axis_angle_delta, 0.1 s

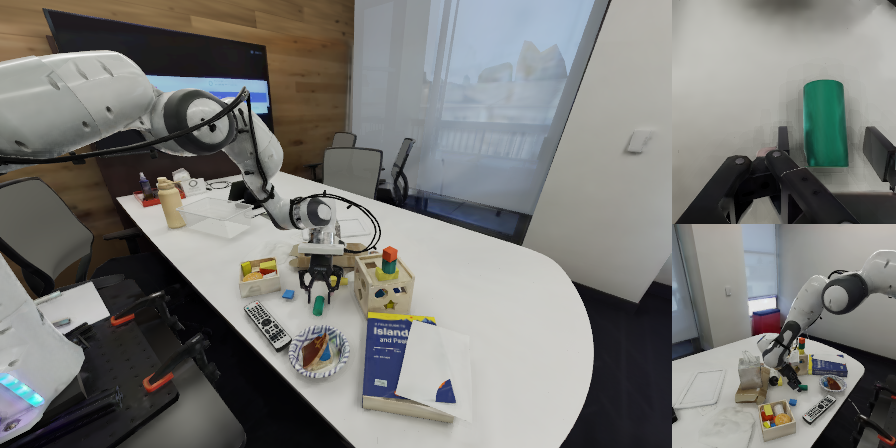R 563 -87 21, -47 -33 -82, -58 82 0, 57. Camera 114 -529 591, 70 57 -43, 63 -77 -1

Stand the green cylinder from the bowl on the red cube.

position: 0.0 0.0 0.1; rotation: -0.79 0.42 0.44 0.3; gripper: 5.4
